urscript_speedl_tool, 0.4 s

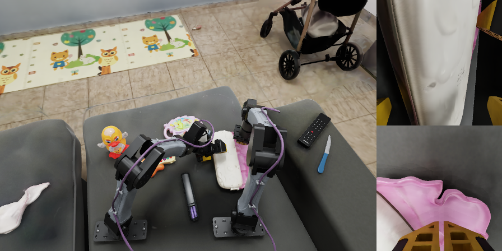R 268 899 485, 1 100 -1, 95 -1 -31, 0. L 141 886 416, 78 63 3, 63 -78 2, 89. Camera 935, 1 84 54, 100 -1 0

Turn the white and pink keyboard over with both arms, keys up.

speedl(in_tool([0.000, 0.000, 0.000, 0.00, 0.00, 0.00]), a=5) # right
rq_move(255) # right
speedl(in_tool([0.000, 0.039, 0.027, 0.01, 0.00, 0.02]), a=5) # left
rq_move(9) # left
